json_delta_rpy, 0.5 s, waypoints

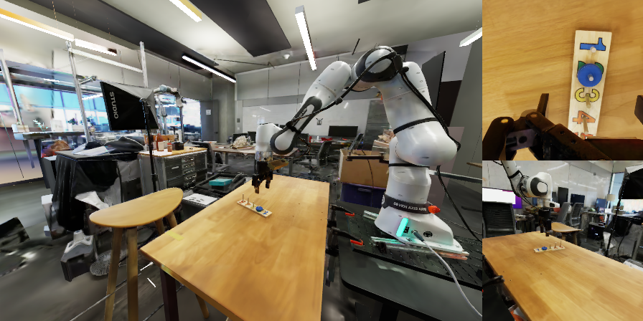R 554 88 119, 2 -3 -100, 22 97 -2, 83. Camera 253 811 442, 50 -84 -20, -86 -52 1

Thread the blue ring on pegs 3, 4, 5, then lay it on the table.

{"arm": {"position": {"x": 13.6, "y": 13.0, "z": -99.3}, "rotation": {"roll": 1.2, "pitch": 0.1, "yaw": -1.9}, "grip": 1.00}}
